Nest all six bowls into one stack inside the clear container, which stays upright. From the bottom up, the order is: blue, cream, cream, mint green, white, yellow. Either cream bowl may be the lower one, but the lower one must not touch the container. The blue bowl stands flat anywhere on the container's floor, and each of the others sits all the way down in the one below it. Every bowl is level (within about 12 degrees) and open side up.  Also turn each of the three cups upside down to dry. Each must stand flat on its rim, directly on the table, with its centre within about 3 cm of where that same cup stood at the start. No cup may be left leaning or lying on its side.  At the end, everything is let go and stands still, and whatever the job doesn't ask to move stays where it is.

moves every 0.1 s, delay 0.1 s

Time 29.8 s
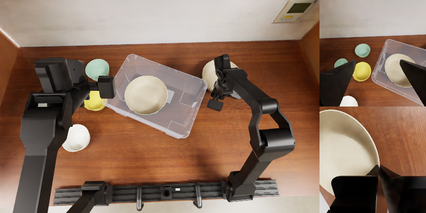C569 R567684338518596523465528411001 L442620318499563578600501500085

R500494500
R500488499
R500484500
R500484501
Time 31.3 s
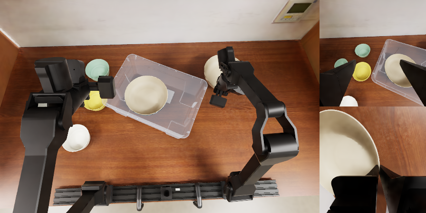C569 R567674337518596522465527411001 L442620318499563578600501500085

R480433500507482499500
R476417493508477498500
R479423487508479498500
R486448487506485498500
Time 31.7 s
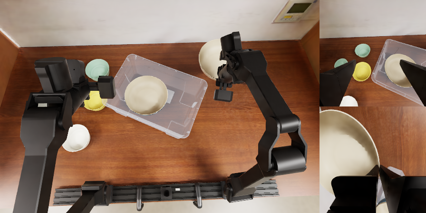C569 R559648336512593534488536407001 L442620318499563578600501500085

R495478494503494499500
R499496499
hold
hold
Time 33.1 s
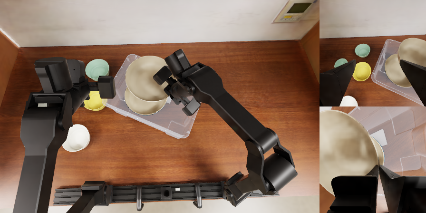C569 R507648318473592529568539437001 L442620318499563578600501500085

hold
hold
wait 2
R494525503499499496500
R483571502496497490500
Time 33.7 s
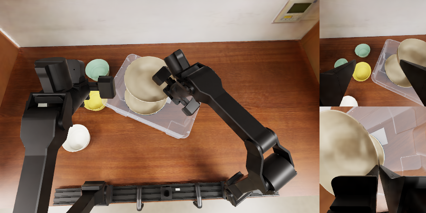C569 R506649318474592528568539438001 L442620318499563578600501500085

R482585498495497488500
R491550497497499493500
R498511500
hold
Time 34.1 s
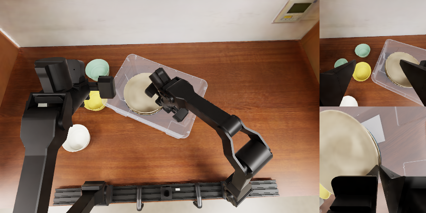C569 R501673318484596523574527439001 L442620318499563578600501500085

hold
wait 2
R500506499
R500512499
R499512499
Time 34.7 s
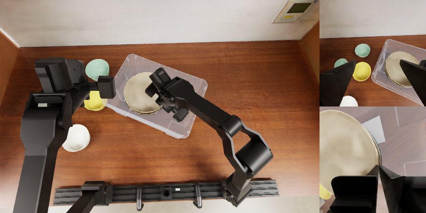C569 R501673318484596524574528439001 L442620318499563578600501500085

R499507500500499500520
R500502501500500500520
R500501500500500499515
hold
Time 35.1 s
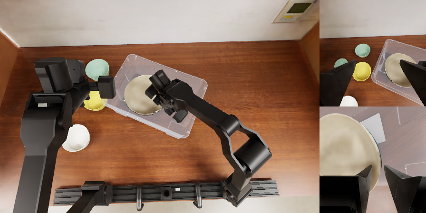C569 R501676318484596524574528439022 L442620318499563578600501500085

hold
hold
hold
hold
R501494500500500500530
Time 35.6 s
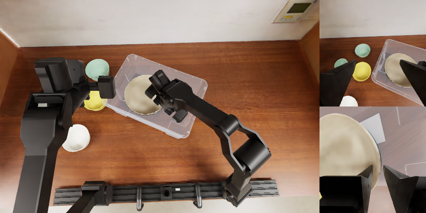C569 R501676318484596524574528439019 L442620318499563578600501500085

R500488499500500500530
R500485499500500500517
R500484500
R500484500
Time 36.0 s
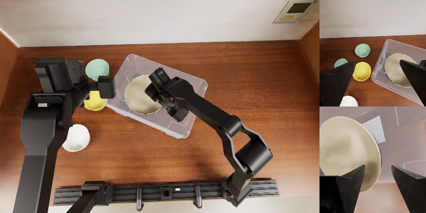C569 R501672318484596524574527439050 L442620318499563578600501500085

R500490500
R500490500
R500487499
R500484500
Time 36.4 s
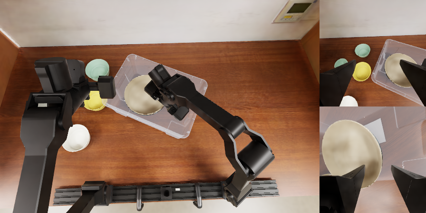C569 R501667318484596524574527439050 L442620318499563578600501500085

R500484500
R500484500
R500491500
R500496500
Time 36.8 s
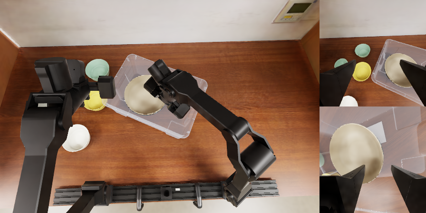C569 R501661318484596524574527439050 L442620318499563578600501500085

hold
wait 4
R505499503500501500500
R520495515500506500500
R540489529500513500500
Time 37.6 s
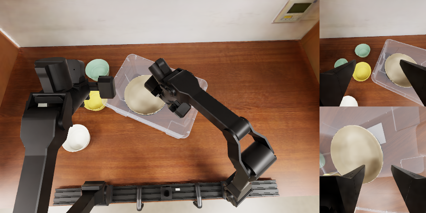C569 R503661319485596524573528437050 L442620318499563578600501500085

R561485538500519500500
R579482540500523500500
R591480536500526500500
R598480529500527500500
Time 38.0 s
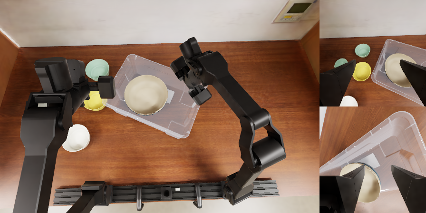C569 R529654334491596528553528420050 L442620318499563578600501500085

R600480519500527500500
R594481508500525500500
R581484500500521500500
R562488496500516500500
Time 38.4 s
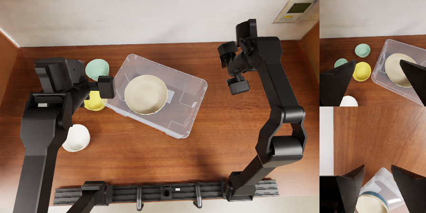C569 R567646341502596529521528406050 L442620318499563578600501500085

R537493496500510500500
R514497498500504500500
R502499500
hold
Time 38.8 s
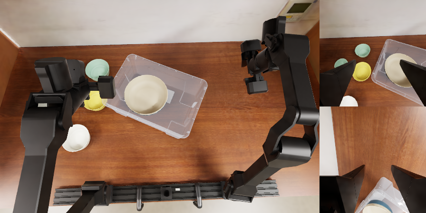C569 R581644340505596529510528404050 L442620318499563578600501500085

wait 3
L499500502
L498502508498500500500
L495505517496500499500
L492508526494500499500
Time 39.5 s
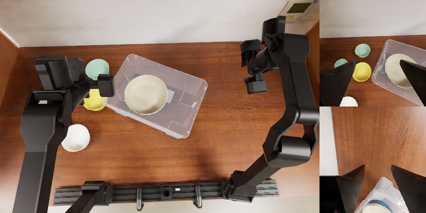C569 R580644340505596528510528404050 L441620320499564577600501501085

L488512533493500499500
L484517538492500498500
L481524543491500497500
L477530545491501497500
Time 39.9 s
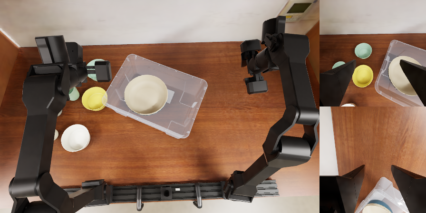C569 R580644340505596528510528404050 L436626334501572570600498501085

L473536546491501496500
L470543545490500495500
L467549541490499494500
L466553536491500494500
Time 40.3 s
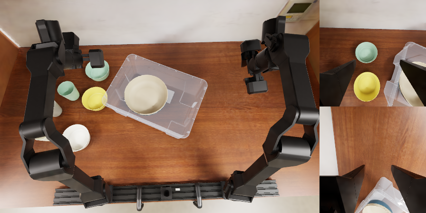C569 R580644340505596528510528404050 L425642352506580559600492502085

L466555531492500494500
L468555525493500494500
L471553519493499494500
L475547514494499495500
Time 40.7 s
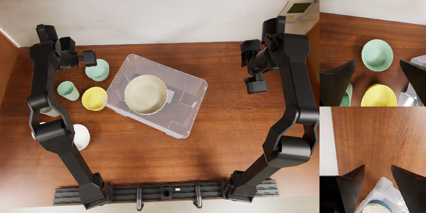C569 R580644340505596528510528404050 L412664363512586550599483504085

L479540509496499496500
L485530505497500496500
L491518503
L496506502
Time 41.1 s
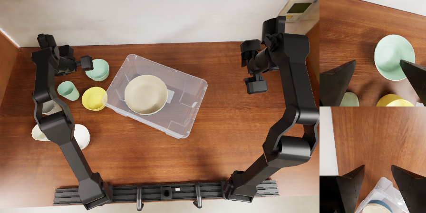C569 R580644340505596528510528404050 L404679365517588545597478506085

hold
hold
hold
hold
L502505503500500500460
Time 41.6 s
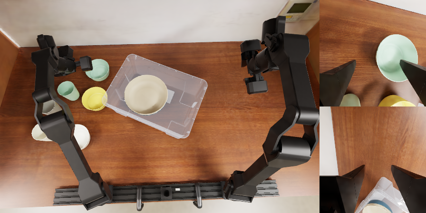C569 R580644340505596528510528404050 L404680366518588545597477506085

L503510506500500500460
L504513508500500500462
L502513508500499500483
L502511507500499500505
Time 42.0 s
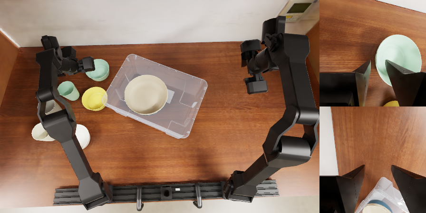C569 R580644340505596528510528404050 L405684368518588545597477506029

L501508505
L500504502500500500467
L500500501500500500467
L500500500500500500482
